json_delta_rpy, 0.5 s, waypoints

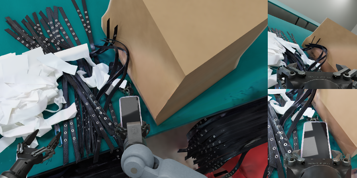R 541 9 55, 65 6 -76, 9 -100 0, 83. L 459 270 228, 87 -40 -27, -23 -84 49, 103. Camera 180 3 1125, 43 0 -90, -1 -100 0

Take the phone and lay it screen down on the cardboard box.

{"right": {"position": {"x": 4.4, "y": 32.1, "z": 123.2}, "rotation": {"roll": 30.3, "pitch": -1.4, "yaw": -4.3}, "grip": 0.66}, "left": {"position": {"x": 28.5, "y": -56.5, "z": 53.5}, "rotation": {"roll": -20.2, "pitch": 6.6, "yaw": -3.5}}}
